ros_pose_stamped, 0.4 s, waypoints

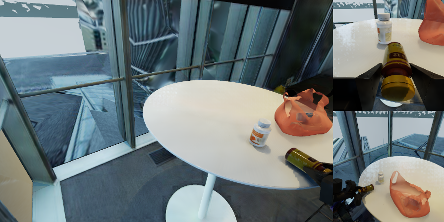R 347 13 32, 93 -14 -33, -15 -99 0, 46. Camera 293 563 395, 73 -46 -49, -52 -86 4
pose: {position: {x: 0.3465, y: 0.0131, z: 0.0320}, orientation: {x: 0.813, y: -0.063, z: 0.577, w: 0.043}}
gripper: {position: 0.0458}

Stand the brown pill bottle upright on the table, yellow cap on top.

pose: {position: {x: 0.3530, y: 0.0120, z: 0.0546}, orientation: {x: 0.890, y: -0.086, z: 0.446, w: 0.036}}
gripper: {position: 0.0346}
